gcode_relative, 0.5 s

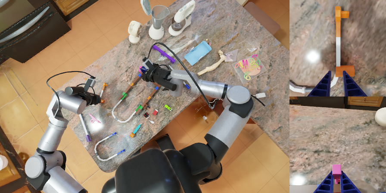R 528 -209 86, 74 37 -56, 43 -90 -3, 12. L 486 114 64, 21 -23 -95, -67 -74 3, 20. Camera 223 -84 960, 15 -7 -99, -43 -90 0

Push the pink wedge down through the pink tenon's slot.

T1 G91 G1 X-0.1 Y-0.2 Z-2.1 A0.1 B0.4 C0.4 S0.0
T2 G91 G1 X0.0 Y0.0 Z0.0 A0.0 B0.0 C0.0 S20.6
